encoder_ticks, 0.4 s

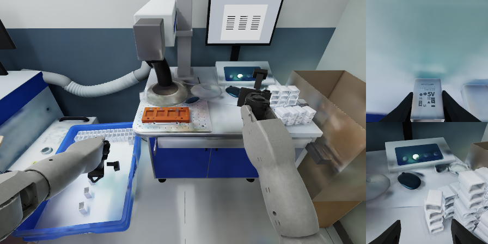R joints -28 -5 12 98 -26 -48 -42, 774 -212 431, 91 -29 -29, -30 -95 0, 55. L joints 62 40 -91 -45 -12 31 69, 660 493 32, -12 36 -92, -95 -32 0, 33. Torso joints -520. Base. Camera 155 61 800, 77 0 -64, 0 -100 0
1724,1993,2181,3161,1757,1502,1573,55,2755,2506,1009,1533,1907,2402,2833,33,-520,0,0,2048

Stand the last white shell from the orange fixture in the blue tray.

1724,1993,2181,3161,1757,1502,1573,56,2754,2506,1009,1531,1907,2395,2831,60,-520,0,0,2048
